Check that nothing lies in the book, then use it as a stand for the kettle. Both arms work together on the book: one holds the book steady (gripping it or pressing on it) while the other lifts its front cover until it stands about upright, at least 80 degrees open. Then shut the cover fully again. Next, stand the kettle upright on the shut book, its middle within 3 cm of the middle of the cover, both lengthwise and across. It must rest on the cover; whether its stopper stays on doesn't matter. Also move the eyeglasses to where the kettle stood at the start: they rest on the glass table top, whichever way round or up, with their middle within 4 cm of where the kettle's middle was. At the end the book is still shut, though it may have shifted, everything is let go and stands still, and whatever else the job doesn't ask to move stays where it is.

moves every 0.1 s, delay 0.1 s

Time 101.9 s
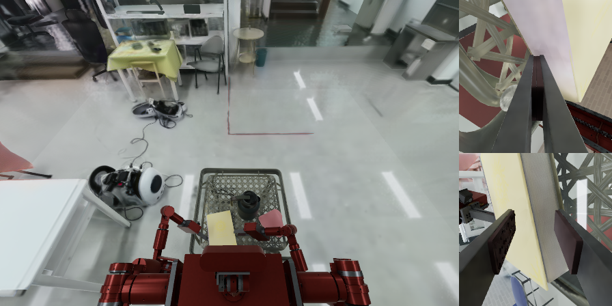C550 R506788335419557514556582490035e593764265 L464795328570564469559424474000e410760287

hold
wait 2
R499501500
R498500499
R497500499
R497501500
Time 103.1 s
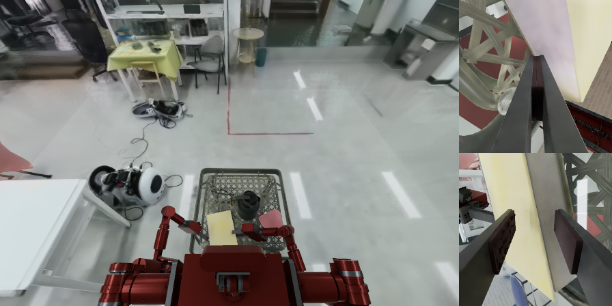C550 R504788334419557514556582490035e591764264 L465795328570564469559423474000e410760287

R498500500
R498500499
R500500500
R500500500
hold
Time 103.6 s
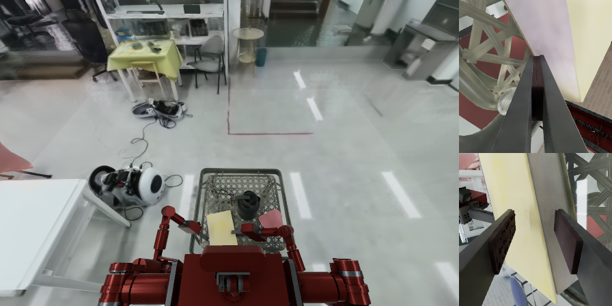C550 R504788334420558514557582490035e591764265 L465795328570564469559423474000e410760287

hold
R500496500
R501493500500498500500
R500489500
R500485501
R498482500
R496479499
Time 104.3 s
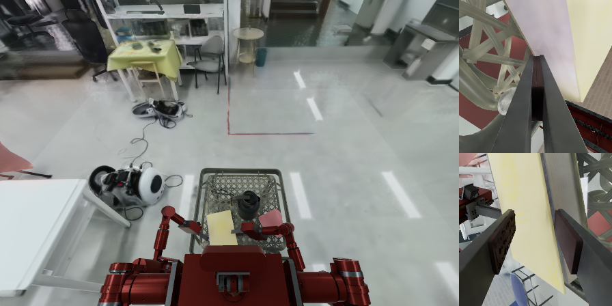C550 R504782334419558512557582490035e589763269 L465795328570564469559423474000e410760287

R490474498500500499500
R484471498500500497500
R475470496500500495500
R467471494499500493500
R464474494499500492500
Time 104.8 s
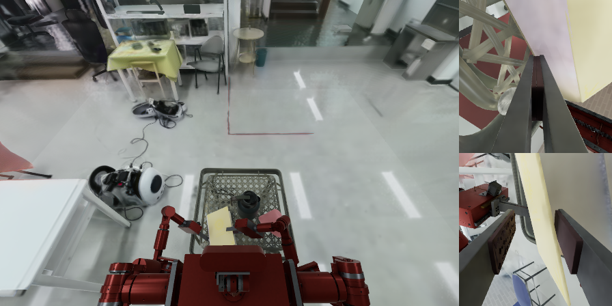C550 R493767332424564512563577488035e579760278 L465795328570564469559423474000e410760287

R465477495500500491500e472482538
R465479493500499493500e477481538
R468483494500499494500
R470487495500500496500
R471491495e488486518
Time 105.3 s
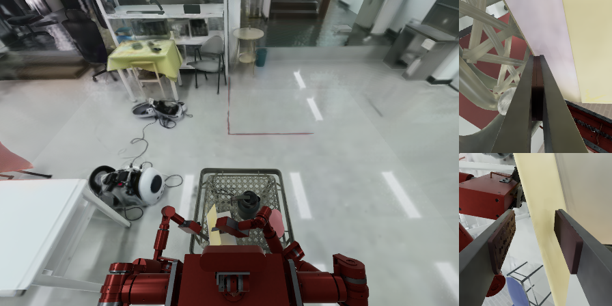C550 R475757328432573511572569488035e564751293 L465795328570564469559423474000e410760287

R477494496e498490520
R485497497
R491499498
R495500499e506495515
R498500500e508496515
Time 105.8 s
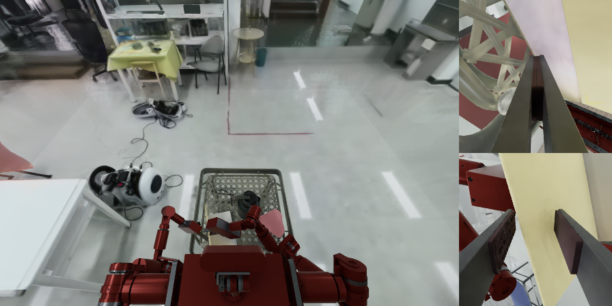C550 R467755326432573511571569488035e561747298 L465795328570564469559423474000e410760287

hold
hold
hold
R507500501
R513501503
R522504505e524504512
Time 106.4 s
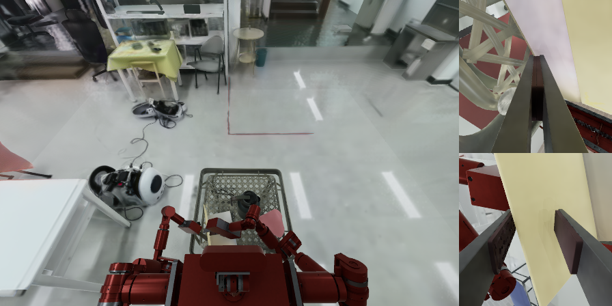C550 R469756327432573511572569488035e567748301 L465795328570564469559423474000e410760287

R528507506e533506514 Le491501499
R533513509501500502500 Le489501499
R535517508501500505500
R535518507501501507500
R535520507501501508500
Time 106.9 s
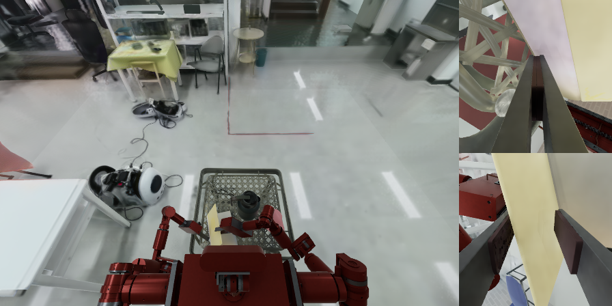C550 R486762330427568512567574490035e585754299 L465795328570564469558423474000e408760287

R537524507500500506500
R538527508
R531529507500501499500 Le491500499
R525530505500501496500 Le490500499
R517526503499500496500
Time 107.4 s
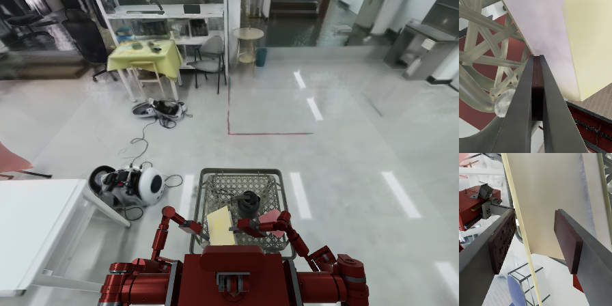C550 R503776334425565513564576490034e604760288 L465795328570564469558423474000e407760287

R511523502
R506520501
R503519500
R501518500 L498498501
R499517500 L496496501
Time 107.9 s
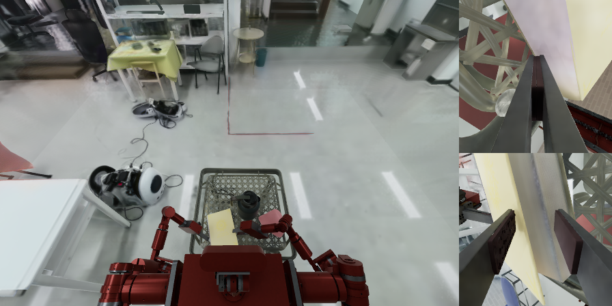C550 R506787335426566512566575490034e609761284 L465795328570564469558423474000e406760287

R499513500 L493493503
R499510500 L490491505
R499505499 L493494504
L498498501
hold
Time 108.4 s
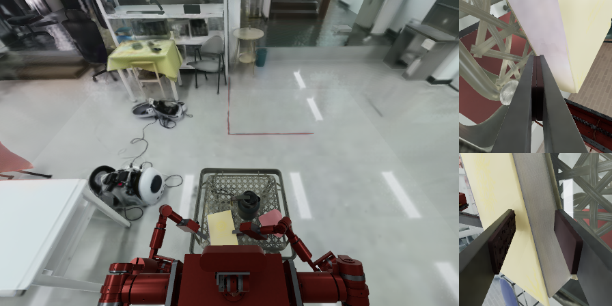C550 R506791335426566512565575490034e610761282 L462792329570564469558423474000e404759289

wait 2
R510494499500500499500 L497483502500500499540
R519488498 L495465504501500499540
R522487499506495497500 L501462517510504496537
R522486500511490494500 L508465528519508492517
R520487501512488494500 L511471531522509491500
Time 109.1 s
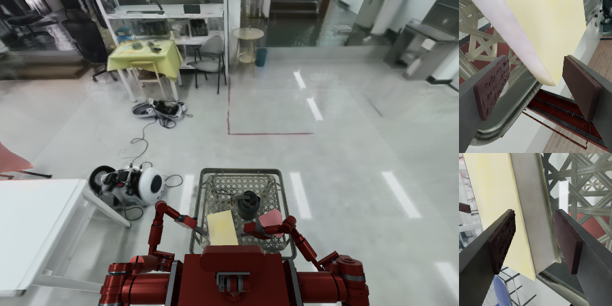C550 R515786334429569512570572501034e615760284 L462777335573563473551424460050e404757295

R517489502512488494500 L512477532522509491500
R515490502512489493500 L513479532521509491500
R514490503512489494500 L513479531521509491500
R514490503512488494500 L513479531522509491500
R514490502512488494500 L513479531522509491500
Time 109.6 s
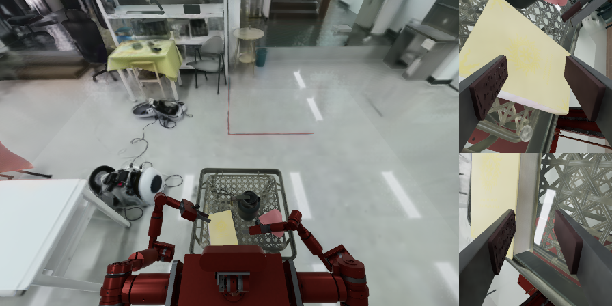C550 R523780335434574513574559533034e622755292 L469765352580558486529442424050e404752304

R513491502512489494500 L514479531522509490500
R512491502511490494500 L514479530521509490500
R510493502508492496500e502496505 L516481528520508488500
R507495502506494497500e501499502 L518483526520507486500
R503497500503497498500 L520487521517505483500
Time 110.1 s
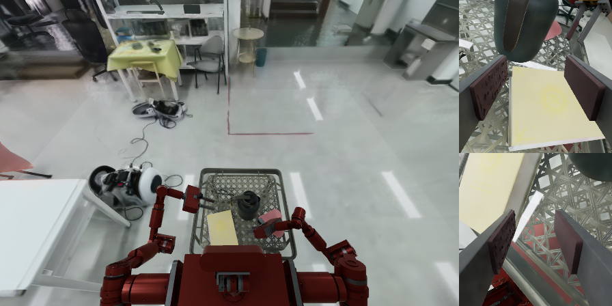C550 R529777336439578515571545555034e625752297 L477755368590544493505475403050e405748311

L522491516514504480500
L525495510512503478500
L526498505509502477500
L521500503506502480500
L517499503504502484500e504494508
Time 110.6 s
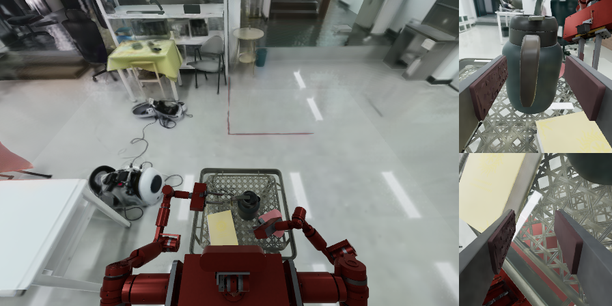C550 R529776336439578516571544556034e625752297 L490753373600507494494496400050e411747311

L509499502502501492500e498496506
Re497503496
Re497503496
hold
hold
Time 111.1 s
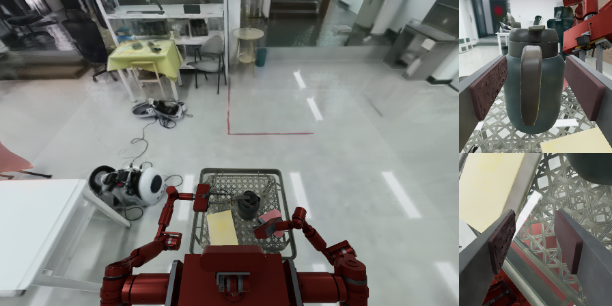C550 R529776336440578516571543556034e625752297 L492752374600499493493499400050e413746313

hold
L514502502
L527503505501502500500
L534502502
L536499499
L531499497
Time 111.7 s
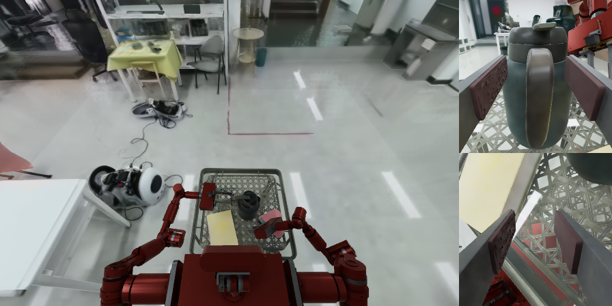C550 R529776336440578516571543556034e625752297 L505753375600499492492500400050e417743316

L525500497e504498502
L519500498e498498503
L514500498
L507500499
L502500500
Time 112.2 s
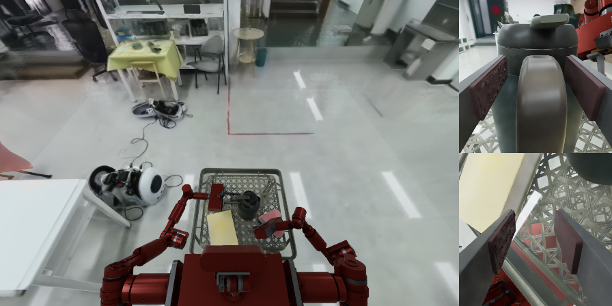C550 R529776336440578516571543556034e625752297 L515753374600499492492500400050e420742317

hold
hold
hold
L500500500500500500460
L500500500500500500460
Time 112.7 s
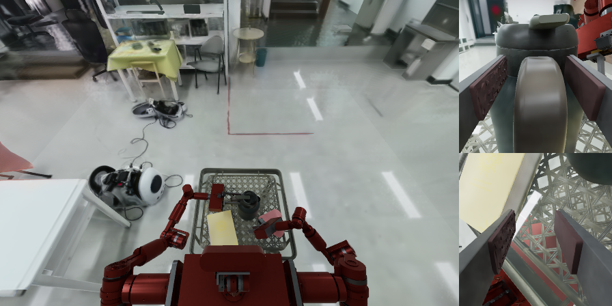C550 R529776336440578516571543556034e625752297 L515753374600499492492500400035e421742317

L500500500500500500466
L500500500500500500475
L500500500500500500475
L500500500500500500475
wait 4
L500486500
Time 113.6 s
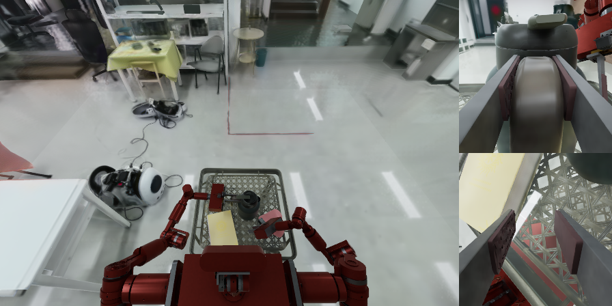C550 R529776336440578516571543556034e625752297 L515753374600499492492500400026e420742317

L499472500500500499490
L498462500501500497490
L498456500502500496490
L499459501501500497490e487499505
L499465500501500497490e485497507
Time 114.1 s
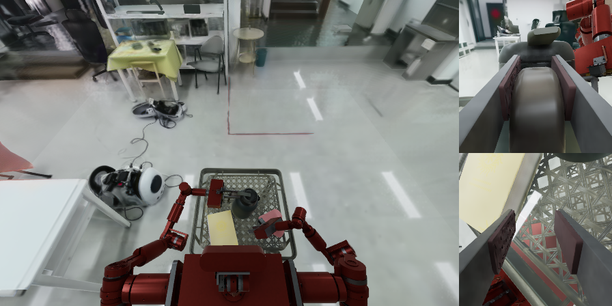C550 R529776336440578516571543556034e625752297 L514735374600497492492501400026e419743316

L499482499
L500495500
hold
hold
L500498500
L500498500
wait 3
L490500492500501498490
L480501483500502496490
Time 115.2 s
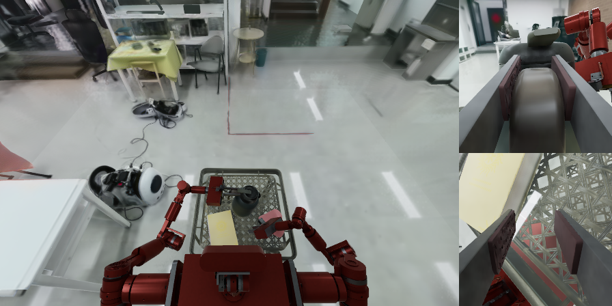C550 R529776336440578516571543556034e625752297 L512730373599494491491503400026e414744315

L470503474499504495490
L463503468499505494490e474517479
L460504466499505493490e473517476
L459504466499505492490
L459504466499505492490
